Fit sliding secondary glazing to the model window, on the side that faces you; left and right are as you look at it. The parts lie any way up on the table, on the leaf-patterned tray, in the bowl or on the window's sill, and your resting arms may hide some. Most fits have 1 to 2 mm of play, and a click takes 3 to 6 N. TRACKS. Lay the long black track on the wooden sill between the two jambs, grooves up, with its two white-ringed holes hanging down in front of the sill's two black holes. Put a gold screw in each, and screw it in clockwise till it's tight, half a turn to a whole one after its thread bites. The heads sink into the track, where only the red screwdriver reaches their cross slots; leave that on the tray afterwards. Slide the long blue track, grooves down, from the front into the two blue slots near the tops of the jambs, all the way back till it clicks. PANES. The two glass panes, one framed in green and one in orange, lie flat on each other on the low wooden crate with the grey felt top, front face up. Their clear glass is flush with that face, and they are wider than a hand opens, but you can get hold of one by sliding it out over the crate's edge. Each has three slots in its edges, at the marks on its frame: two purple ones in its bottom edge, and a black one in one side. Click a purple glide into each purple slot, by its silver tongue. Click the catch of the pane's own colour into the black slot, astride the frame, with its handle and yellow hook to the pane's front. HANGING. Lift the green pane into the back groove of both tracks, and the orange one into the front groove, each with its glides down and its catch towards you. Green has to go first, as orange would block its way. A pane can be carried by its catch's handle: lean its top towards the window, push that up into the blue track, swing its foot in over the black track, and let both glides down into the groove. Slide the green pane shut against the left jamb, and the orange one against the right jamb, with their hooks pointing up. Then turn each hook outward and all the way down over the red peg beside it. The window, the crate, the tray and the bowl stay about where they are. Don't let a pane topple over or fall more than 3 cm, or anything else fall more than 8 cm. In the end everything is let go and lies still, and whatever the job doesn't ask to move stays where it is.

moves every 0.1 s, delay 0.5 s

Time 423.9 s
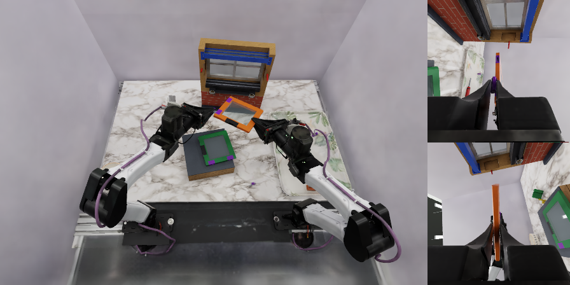C560 R540674375451511586493598483010 L500674387554518582516402512010

L496498503
L498499502
hold
hold
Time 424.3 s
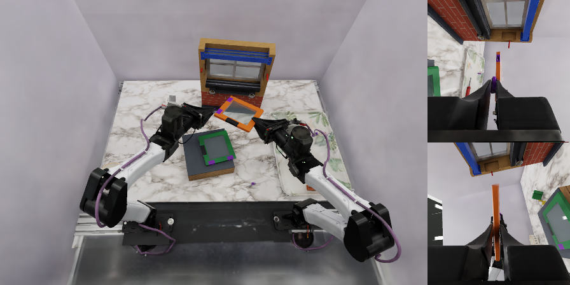C560 R541674375452511587493598484010 L500674387554518582516402511010

hold
hold
L502500499
L504500499
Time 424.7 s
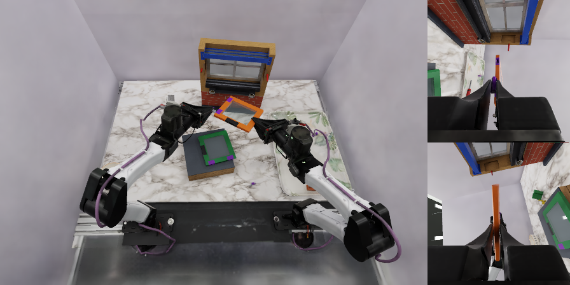C560 R540674375452511587493598484010 L498674389552518584516402511010

L505500500
L506500500
L507501501
L507502501
L506503501
L506502499
L506501498
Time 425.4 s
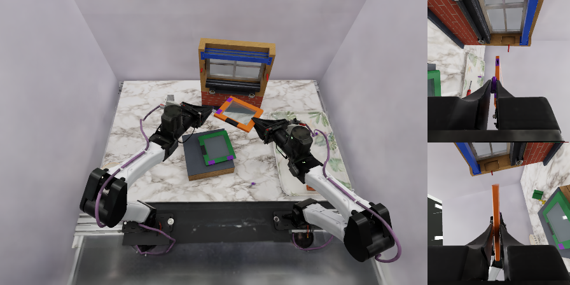C560 R540674375452511587493598484010 L498673389551518584516402511010

L506501498
L506501498
L504500499
L502499500
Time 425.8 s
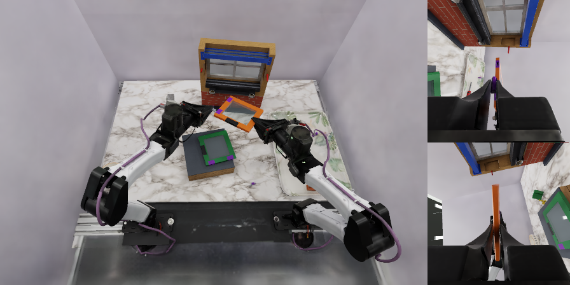C560 R540674375452511587493598484010 L498674390550518584517402511010

L501498500
L501498500
L501498500
L500498500
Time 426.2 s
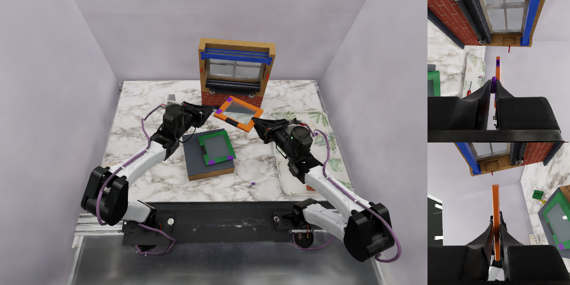C560 R540674375452511587493598484010 L499674390551519584517402512010

hold
hold
hold
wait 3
L499500500
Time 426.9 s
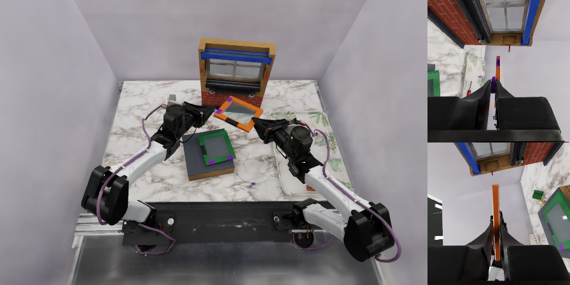C560 R540674375452511587493598484010 L500674389551519584517402511010

L498499500
L498499500
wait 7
L501499498
L502499498
L503499497
L503499497
L503499497
L502499498
L502499498
L502499498
L502499498
L501499498
hold
hold
hold
hold
hold
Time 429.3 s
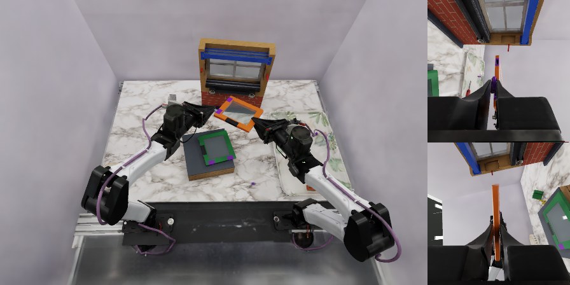C560 R540674375451511587493598484010 L500674389552518584516402511010

hold
hold
hold
L501501500
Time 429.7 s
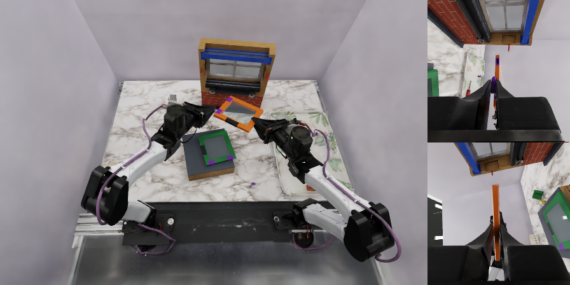C560 R540674375451511587493598484010 L500674389551518584516402511010

L502501499
L502501499
L503501499
L503501499
L503501498
L502501498
L502501498
L502501498
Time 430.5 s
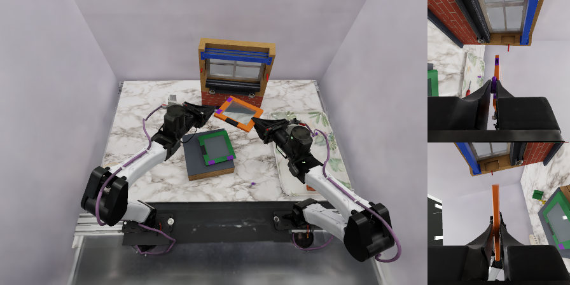C560 R540674375452511587493598484010 L500673389551518584516402511010

L502500498
L502501498
L502501499
L502501499
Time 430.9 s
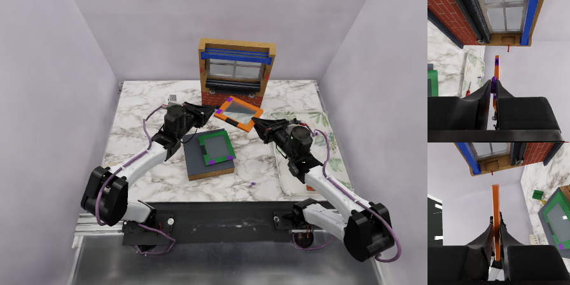C560 R540674375452511587493598484010 L500673389550518585517402511010

L502501499
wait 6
L502500499
L503500498
L503500498
L504500498
L504500497
L504500497
L504500497
L504500497
L503500497
L503501497
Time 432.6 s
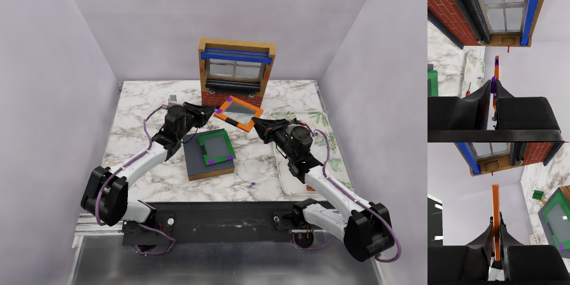C560 R540674375452511587493598484010 L500673389549518585516402511010

L503500497
L503500497
L503500498
L503501498
L503500498
L503500498
L503500498
L503500498
L503500498
L503500498
L500500500
L497500501
L497501502
L495501503
L493501504
L491501505
L490501506
L490501507
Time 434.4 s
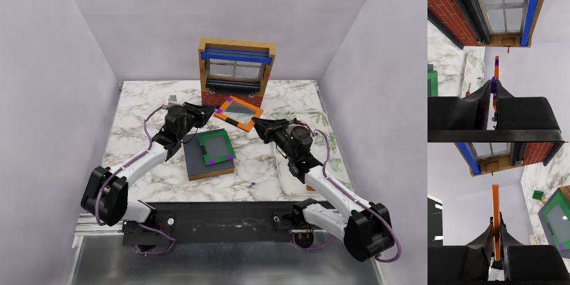C560 R540674375452511587493598484010 L500673389549518585516402511010

L490501507
L491501507
L491501507500497501492
L491501507501497501492
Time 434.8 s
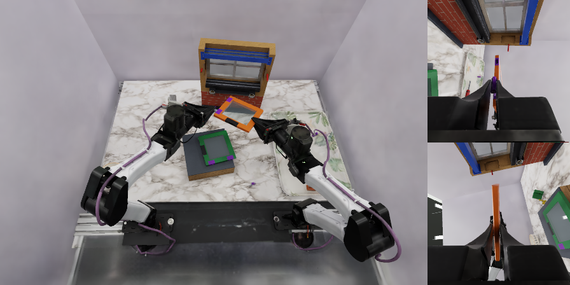C560 R540674375451511587493598484010 L500673389551518584516402511010

L491501507501497501492
L491501507501497501492
L492501507501497501492
L493501507501496501492
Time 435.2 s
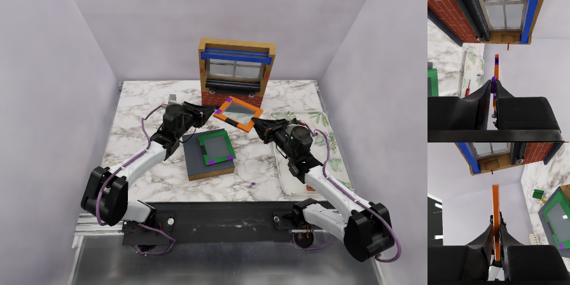C560 R540674375451511586493598484010 L500673389553518583516402511010

L494501506501497501492
L494501506501496501492
L494501506501497501492
L495502505500496501492
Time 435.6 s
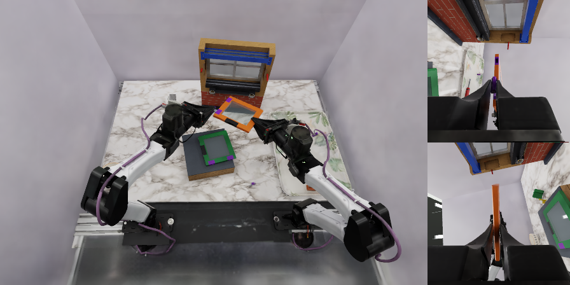C560 R540674375451511586493598484010 L500673389554518582516402511010

L495503505499496501492
L496502504499497501492
L497502503
L497502502
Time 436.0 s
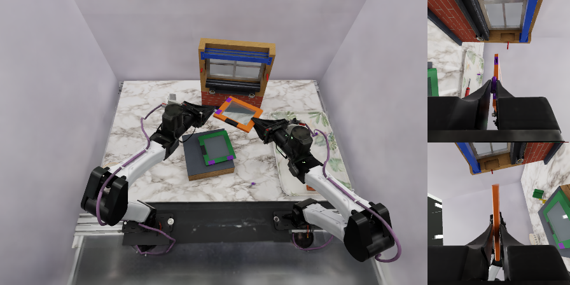C560 R540674375451511586493598484010 L500673389554518582516402511010

L498501501
hold
hold
hold
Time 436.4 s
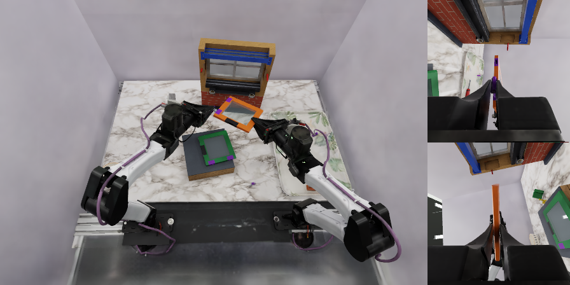C560 R540674375451511586493598484010 L499673389553517583516402510010

hold
hold
L500498500
L501498500
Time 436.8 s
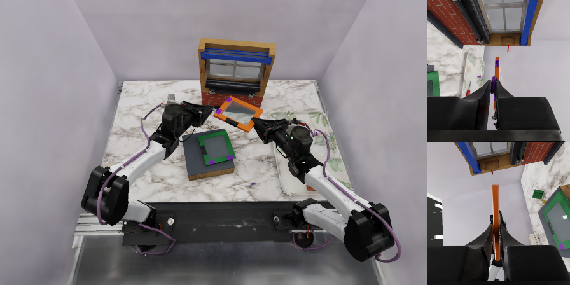C560 R540674375451511587493598484010 L499673390552518584516402511010

L501497500
L501497500
hold
hold
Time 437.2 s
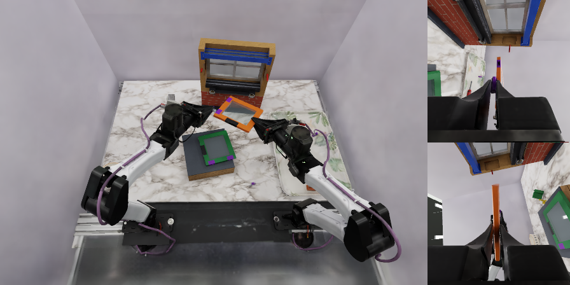C560 R540674375451511587493598484010 L499674390551519584517402512010

hold
hold
L501500498
L502499496
L502499495
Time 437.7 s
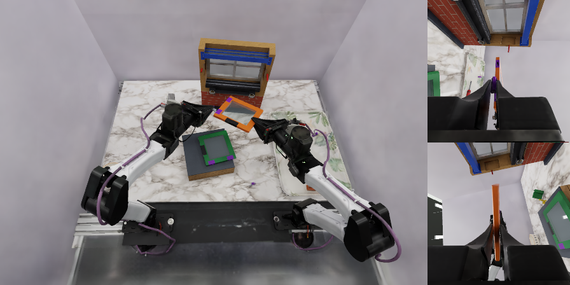C560 R540674375451511587493598484010 L499673390551519584517402512010

L501498495
L500498494
L500497494
L500496493
L500496494
L500497495
L500498495
L500498495
L500498495
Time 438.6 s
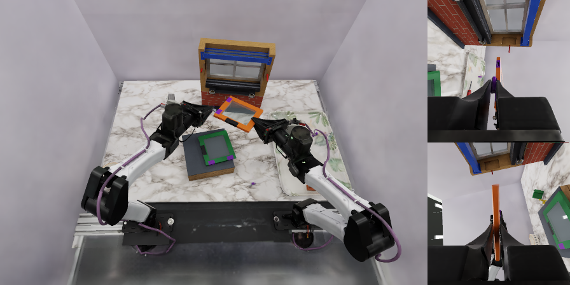C560 R540674375451511587493598484010 L499674390551519584517402512010

L501500496
L500504498
L500507499
L500507500
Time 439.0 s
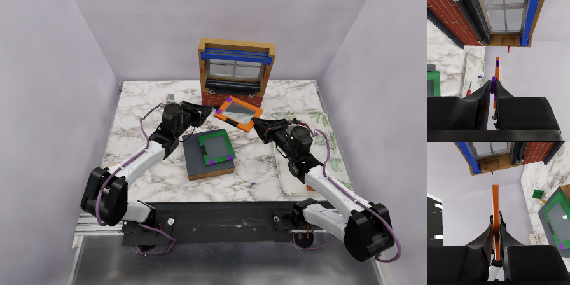C560 R540674375451511587493598484010 L498673390551519584517402512010

L500507500
L500506500
L500504500
L500503500
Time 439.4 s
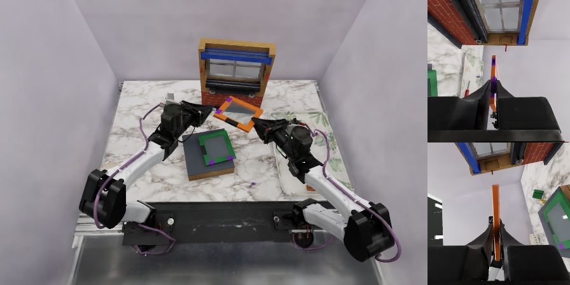C560 R540674375451511587493598484010 L499671389551517584516402510010

hold
hold
hold
hold
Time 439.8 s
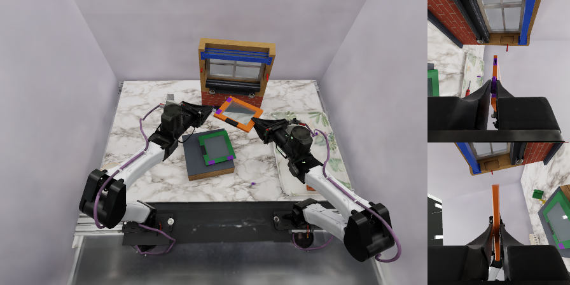C560 R540674375451511587493598484010 L498672388551518584516402511010

hold
hold
L501502500
L501502500
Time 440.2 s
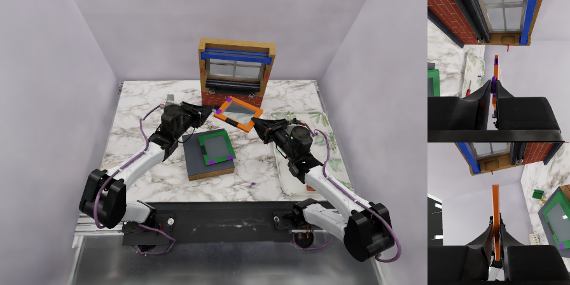C560 R540674375451511587493598484010 L498673388551518584517402511010

L502503499
L502501500
hold
hold
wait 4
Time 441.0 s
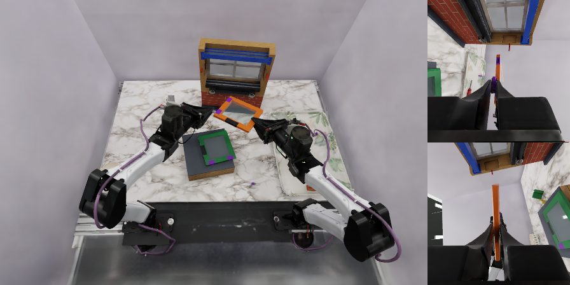C560 R540674375451511587493598484010 L499674388551519584517402512010

hold
L500498500
L500498500
hold
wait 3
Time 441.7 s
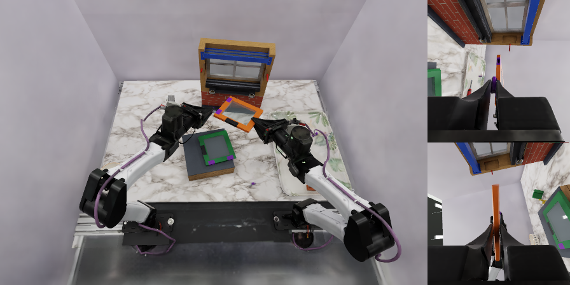C560 R540674375451511587493598484010 L499674388551519584517402512010

L500500500
L501499500
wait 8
L501499500
L501499499
L502499499
L502499499
hold
hold
hold
hold
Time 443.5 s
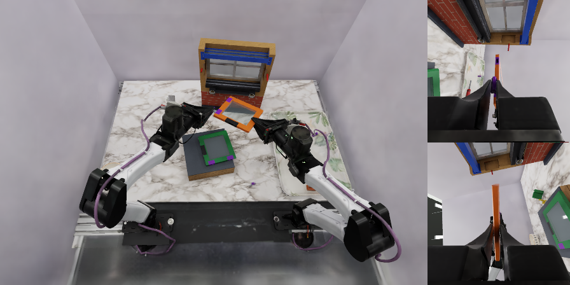C560 R540674375451511587493598484010 L499673388551518584517402511010

hold
hold
L501499499
L502499499
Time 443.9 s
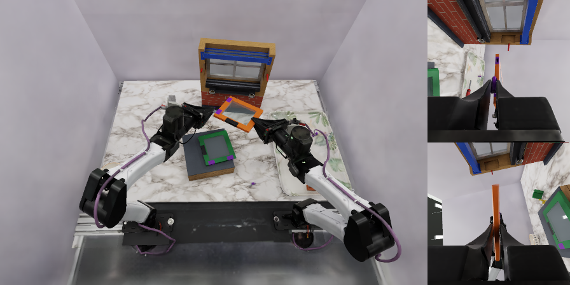C560 R540674375451511587493598484010 L500673388551518584517402511010

L503498498
L503498498
L503498498
L503498498
L503497498
L503497498
L502497498
L502498498
